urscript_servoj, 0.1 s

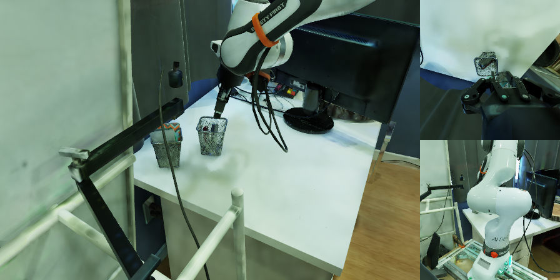R joints 23 33 17 -102 -6 150 -40, 557 463 193, 14 25 -96, -98 17 -10, 40. Camera -289 440 671, 82 5 -57, 6 -100 -1
servoj([0.4005, 0.5804, 0.2972, -1.7834, -0.1039, 2.6103, -0.6916])
rq_move(140)

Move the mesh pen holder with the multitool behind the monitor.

servoj([0.4123, 0.6294, 0.2877, -1.7352, -0.1327, 2.6325, -0.7220])
rq_move(139)
